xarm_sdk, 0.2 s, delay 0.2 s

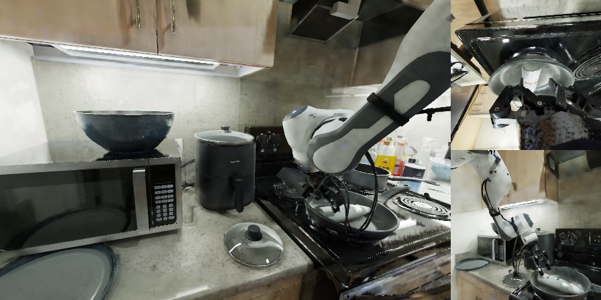R 510 -101 79, -6 -50 -86, 99 -17 3, 69. Camera 158 442 386, 88 -41 -24, -41 -91 3
arm.set_servo_cartesian([509.8, -100.8, 79.2, 178.0, 30.4, 79.3])
arm.set_gripper_position(668)

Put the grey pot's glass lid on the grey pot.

arm.set_servo_cartesian([521.7, -28.8, 128.6, 180.0, 30.3, 90.3])
arm.set_gripper_position(662)
